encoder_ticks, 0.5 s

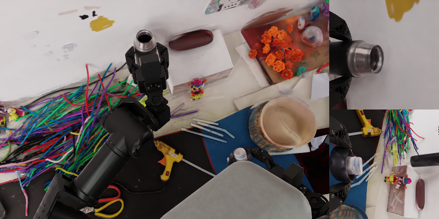R joints 75 -24 -6 -137 -15 0 9, 186 -201 93, 76 35 -55, 35 -93 -11, 68. L joints -36 18 -56 -101 54 25 55, 589 -37 211, 92 -16 -35, -17 -99 -1, 67. Camera 179 46 1004, 24 -9 -97, -34 -94 0
2899,1776,1980,491,1874,2044,2146,68,1640,2255,1407,902,2661,2332,2679,67

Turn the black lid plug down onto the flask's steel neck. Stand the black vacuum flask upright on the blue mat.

2909,1773,1973,477,1894,2054,2133,27,1643,2267,1406,885,2663,2333,2675,26
